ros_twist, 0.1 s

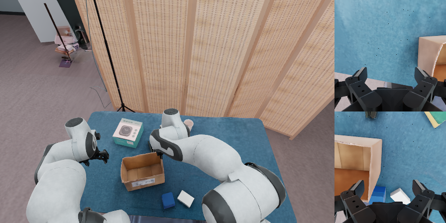R 415 4 197, -20 -1 -98, 39 -92 -7, 85. L 319 391 231, -10 -3 -99, 24 -97 1, 85. Camera -48 -10 1129, 65 4 -76, 8 -100 1

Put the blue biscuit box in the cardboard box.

right_twist: {linear: {x: 0.130, y: -0.264, z: -0.081}, angular: {x: 0.11, y: -0.17, z: 0.64}}
right_gripper: {position: 0.085}
left_twist: {linear: {x: -0.025, y: 0.214, z: 0.076}, angular: {x: 0.06, y: -0.20, z: -0.03}}
left_gripper: {position: 0.085}
